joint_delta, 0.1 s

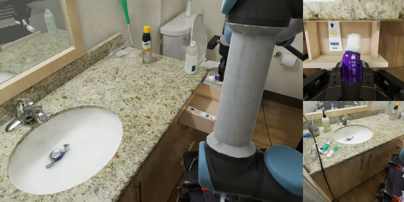R joints -286 -73 107 -124 -90 -73, 564 -25 64, 0 0 -100, 84 -54 0, 30. Camera -321 338 631, 78 -4 -62, -5 -100 0

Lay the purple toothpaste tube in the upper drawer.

R500513511478500500470
